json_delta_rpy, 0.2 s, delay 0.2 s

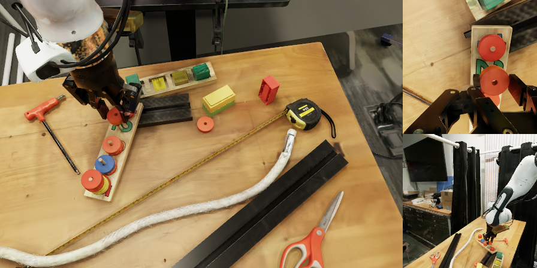R 556 -73 75, 7 4 -100, 22 97 6, 36. Camera 869 92 601, -46 0 -89, 0 100 0

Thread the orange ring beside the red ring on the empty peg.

{"arm": {"position": {"x": 0.3, "y": -0.2, "z": -1.3}, "grip": 0.00}}
